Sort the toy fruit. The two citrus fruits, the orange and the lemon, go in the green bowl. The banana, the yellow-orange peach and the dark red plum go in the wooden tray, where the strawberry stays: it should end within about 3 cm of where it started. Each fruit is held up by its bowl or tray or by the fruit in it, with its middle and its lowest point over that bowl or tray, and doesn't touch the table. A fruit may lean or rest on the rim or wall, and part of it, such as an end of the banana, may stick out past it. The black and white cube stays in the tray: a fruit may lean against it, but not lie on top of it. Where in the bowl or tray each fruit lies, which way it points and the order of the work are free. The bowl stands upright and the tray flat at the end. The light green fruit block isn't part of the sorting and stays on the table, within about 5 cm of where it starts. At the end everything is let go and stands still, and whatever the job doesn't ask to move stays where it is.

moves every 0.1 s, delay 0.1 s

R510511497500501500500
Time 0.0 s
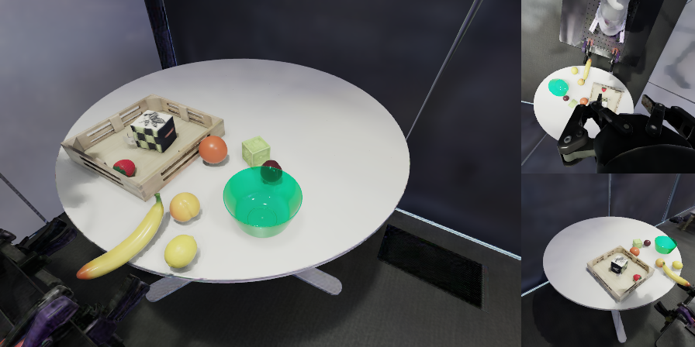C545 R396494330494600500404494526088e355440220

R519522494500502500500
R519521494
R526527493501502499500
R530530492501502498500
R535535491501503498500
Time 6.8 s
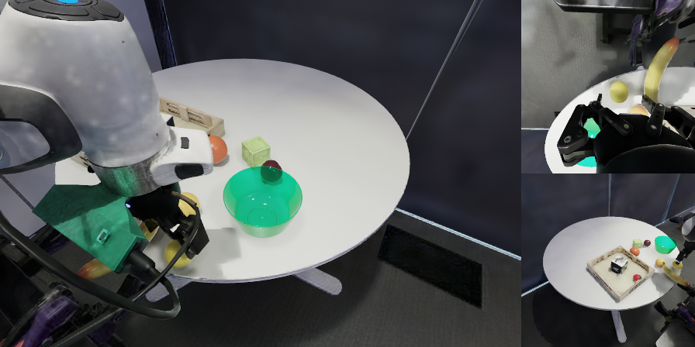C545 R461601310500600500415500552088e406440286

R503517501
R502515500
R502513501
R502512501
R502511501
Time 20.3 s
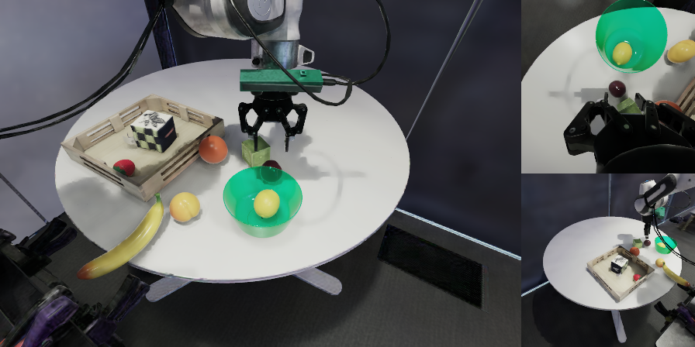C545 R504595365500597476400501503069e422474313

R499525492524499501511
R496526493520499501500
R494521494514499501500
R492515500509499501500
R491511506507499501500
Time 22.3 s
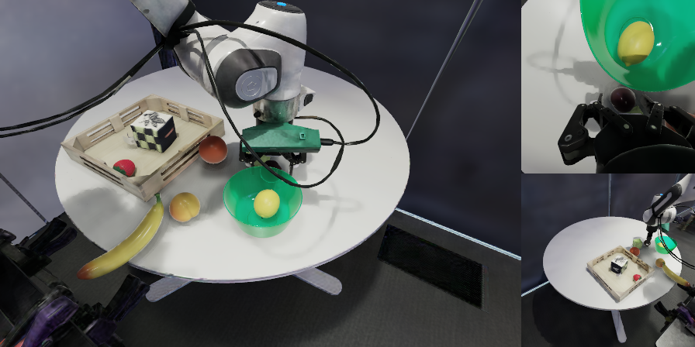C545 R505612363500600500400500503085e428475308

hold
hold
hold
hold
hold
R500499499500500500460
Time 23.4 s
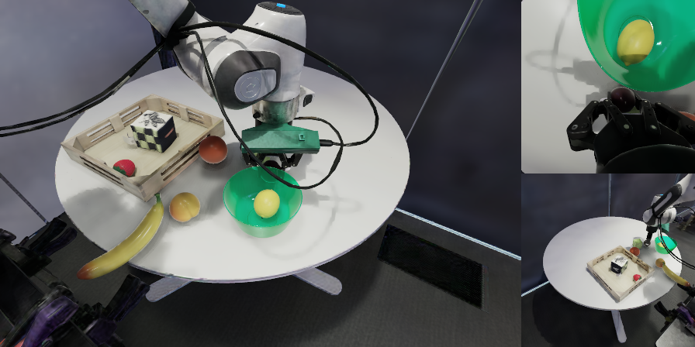C545 R504612363500600500400500502050e428475308

R500487499499500500460
R500476499499500500460
R500458499499500500460
R498445497
R495454495
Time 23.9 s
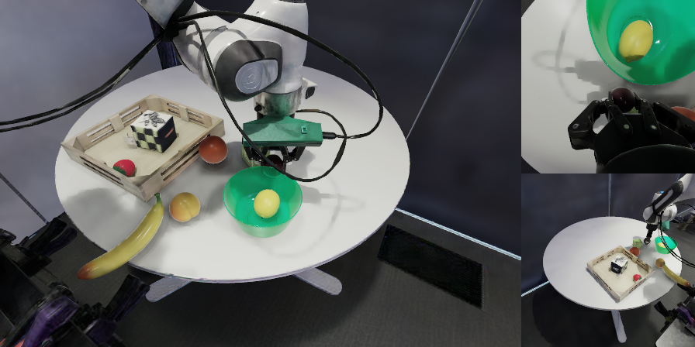C545 R506607364501600502400501503048e428473307

R493469493
R492485492497499502490
R493496491497499501490
R496500493
R499499496
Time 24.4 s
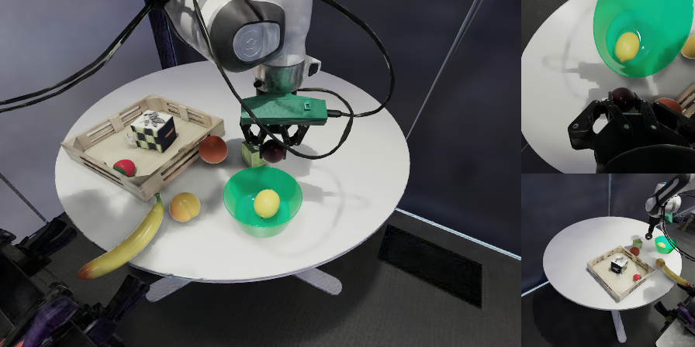C545 R505597363500600501400500502048e425466305

R501497500
R501496501
R501497502
R501498501
hold
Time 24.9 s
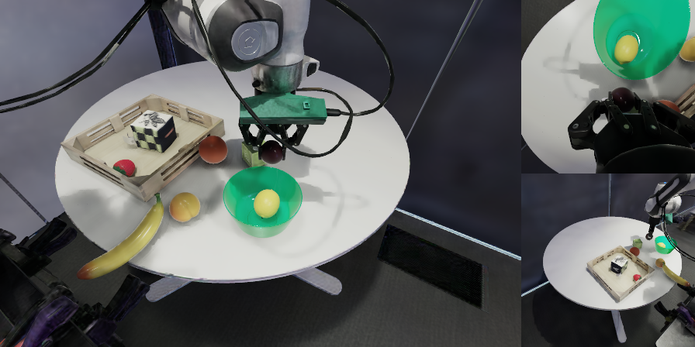C545 R504597363500600500400500501048e424466305

hold
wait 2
R494491502500496500490
R487481503500492500490
R473482506500488501490
R459486508500485501490
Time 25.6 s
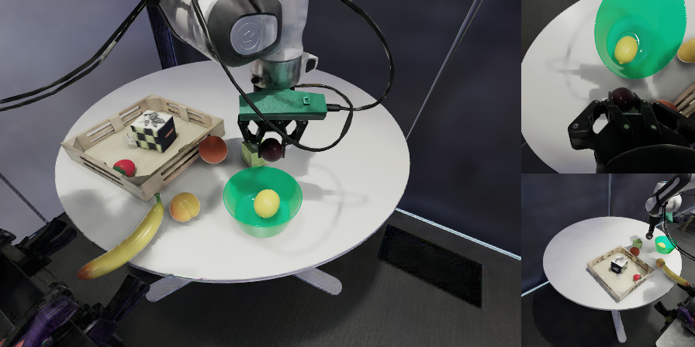C545 R503595363501600499400501498048e423464305

R450492508501483501490
R446496508501483501490
R448498508502482500490
R450498508503482499490
R452498508503483499490
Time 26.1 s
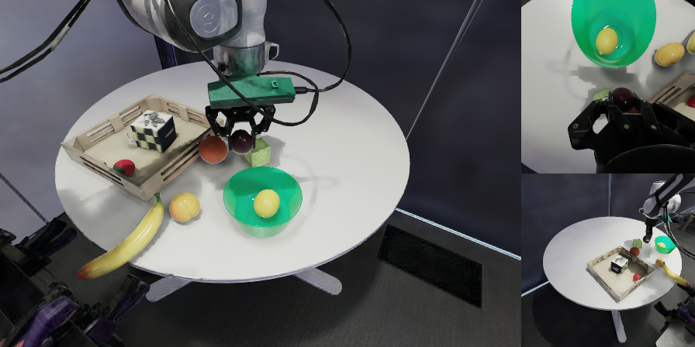C545 R486592367499600497402498480048e416457304

R452498508503483499490
R453497509503483499490
R453497509503482498490
R453496510503482498490
R453496510503483499490
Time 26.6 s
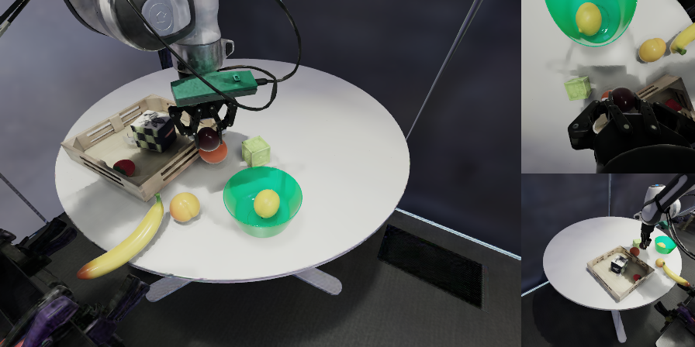C545 R467593369499600497408498461048e410452303

R454497510504483499490
R455498511504483499490
R455500510504483499490
R458508510503483499490
R461515510503483499490
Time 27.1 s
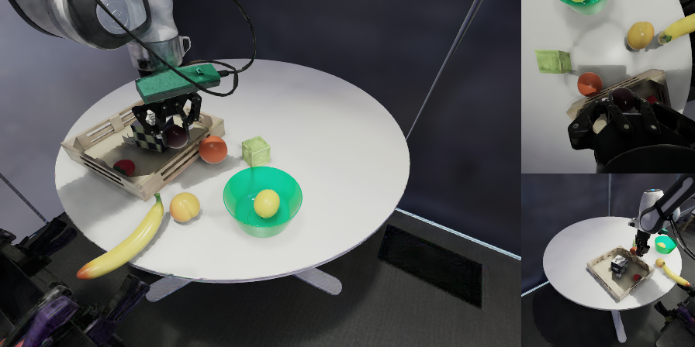C545 R448593372499600497418497443048e404448302

R466520511504484499490
R479516510504489499490
R491520509504493499490
R500523508504496499490
R504526509503497499490
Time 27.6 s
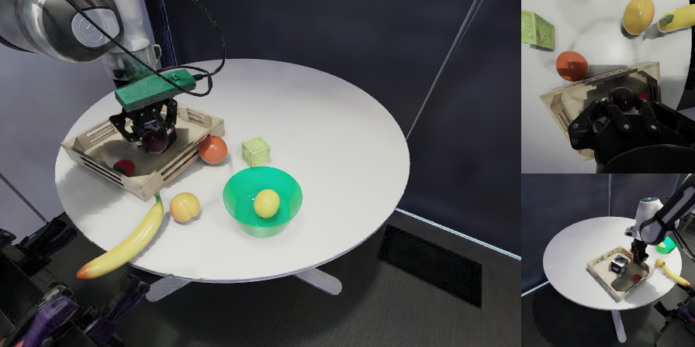C545 R437598373500600497426498433048e402448304

R505526509503498500490
R506524510503498500490
R507520512503498499490
R508518513504498499490
R509517514504498499490
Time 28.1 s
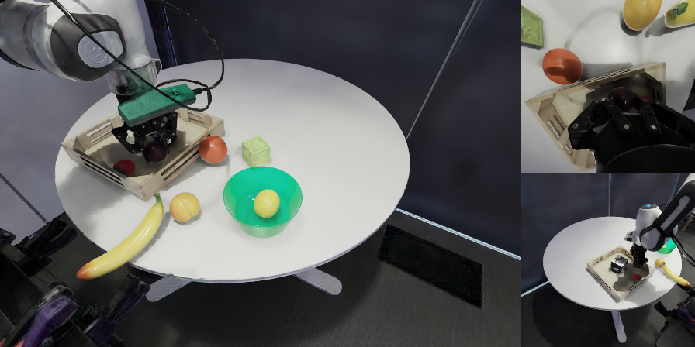C545 R436605372499600497427497432048e403451307

R509517513503498499490
R509516513503498499490
R509513514503498499490
R509511514503499499490
R508509514503499499490
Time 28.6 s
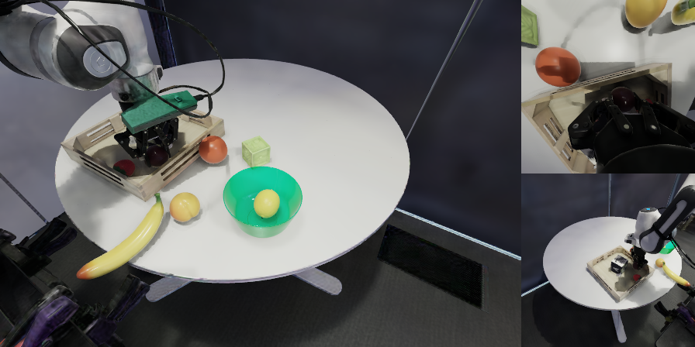C545 R436608371499600497427497432048e404453308

R508507514503499499490
R508507513503498499490
R508507513503498499490
R506507511503499499490
R505506507
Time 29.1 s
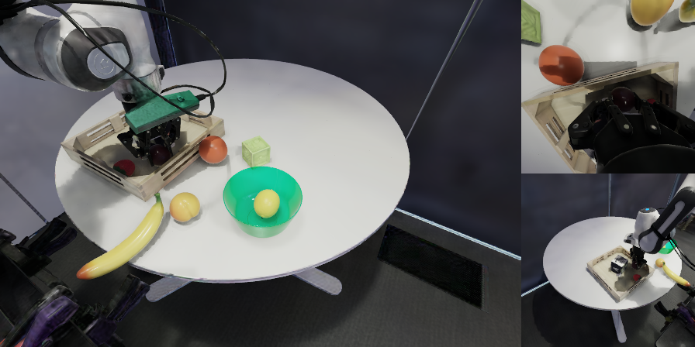C545 R437609374500600498427499431048e405454309

R503504504
hold
hold
R499497499
R499497499
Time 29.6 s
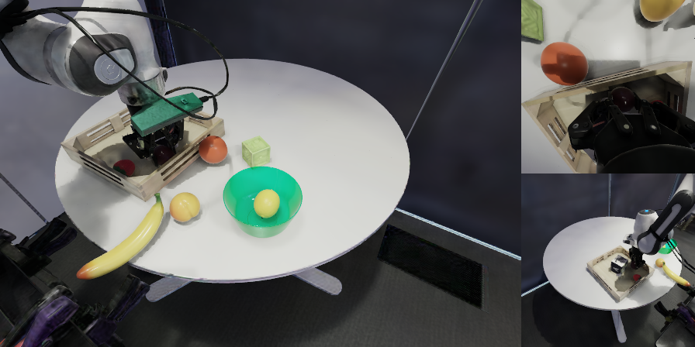C545 R438611375500600500428500431048e406456310

R499497498
R499497498
R499497498
R499497498
R499497498
R499498498
R499497498500500500540
R498497498500500500540
R498498498500500501540
R498498498500500501533
